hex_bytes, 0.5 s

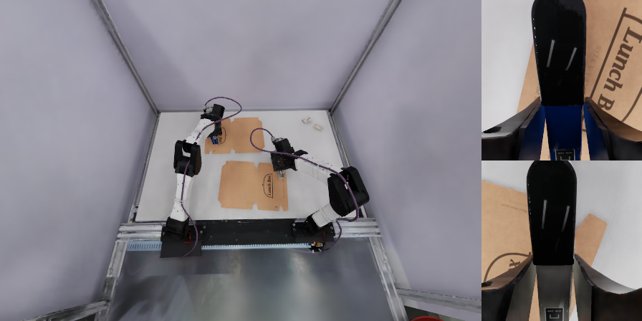R 201 900 464, -9 87 49, 98 -2 21, 37. L -168 907 682, -27 82 50, 93 9 35, 37. Camera 951, 0 87 49, 100 0 0

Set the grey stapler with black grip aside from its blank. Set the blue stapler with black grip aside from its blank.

87C89087E7EC7F6829FFF82976584D7E8804816FFF
